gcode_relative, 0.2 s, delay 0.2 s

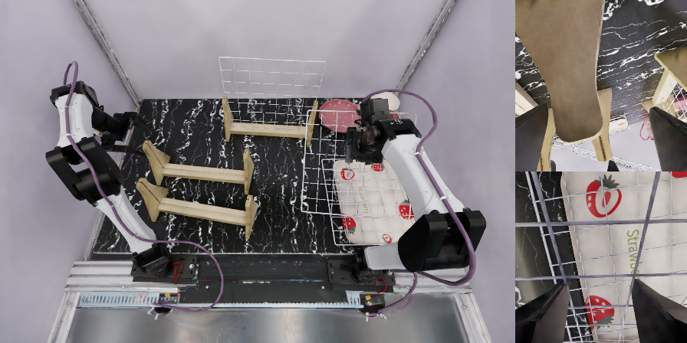R 307 -293 175, 46 -11 -88, -9 -99 7, 48. L 367 408 170, 20 -29 -94, 96 -15 25, 82. Camera -142 -5 854, 51 3 -86, 4 -100 -1

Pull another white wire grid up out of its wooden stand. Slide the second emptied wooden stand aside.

T1 G91 G1 X-7.7 Y-16.0 Z-19.6 A1.2 B5.6 C0.5 S5.4
T2 G91 G1 X-1.6 Y-1.7 Z14.1 A0.7 B-0.9 C-0.6 S81.9
